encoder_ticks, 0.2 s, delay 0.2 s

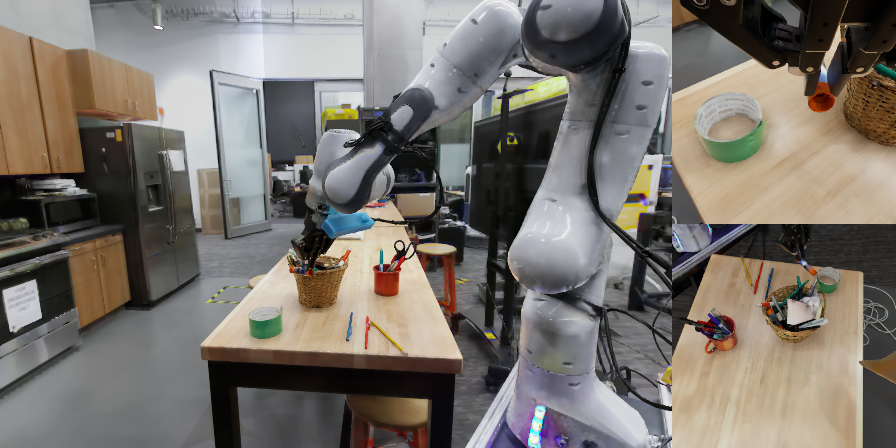R joints -7 -12 14 -146 -2 156 14, 523 58 162, 35 -3 -94, -8 -100 0, 15. Camera -57 654 419, 62 -76 -18, -77 -63 -1
1968,1911,2210,386,2024,3824,2207,15

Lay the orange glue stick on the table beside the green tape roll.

1927,2090,2220,383,1782,3993,2414,0
